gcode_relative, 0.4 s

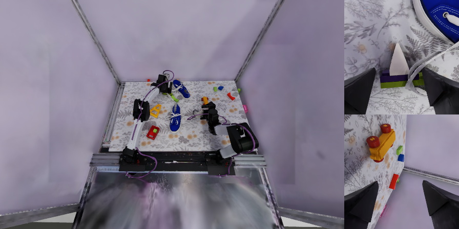R 389 -264 105, 94 8 -34, 33 4 94, 77. L 616 95 38, 67 -22 -71, -26 -96 6, 80. Camera -174 6 953, 50 3 -87, 1 -100 -2

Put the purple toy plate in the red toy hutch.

T1 G91 G1 X0.0 Y0.0 Z0.0 A0.0 B0.0 C0.0 S77.9
T2 G91 G1 X0.4 Y-0.5 Z0.3 A-0.1 B-0.2 C0.0 S79.2
